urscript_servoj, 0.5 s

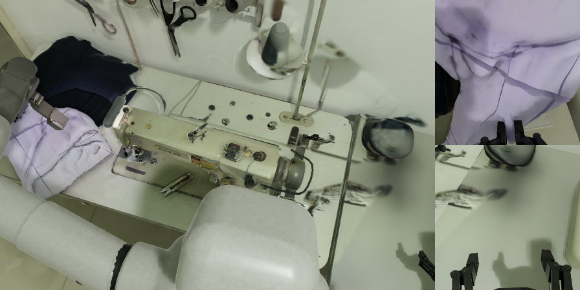R joints -53 23 58 -118 24 23 58, 262 -442 179, 78 28 -56, 35 -94 2, 72. L joints 48 103 -16 -66 12 -8 -57, 337 734 140, 2 44 -90, -100 6 1, 10. Camera -35 22 1131, 40 12 -91, 28 -96 0
servoj([-0.9250, 0.4017, 1.0047, -2.0527, 0.4124, 0.4003, 1.0086]) # right
rq_move(0) # right
servoj([0.8347, 1.7970, -0.2847, -1.1580, 0.2051, -0.1451, -1.0004]) # left
rq_move(220) # left

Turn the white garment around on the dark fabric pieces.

servoj([0.7902, 1.8232, -0.2533, -1.1580, 0.3245, -0.2901, -0.8771]) # left
rq_move(255) # left
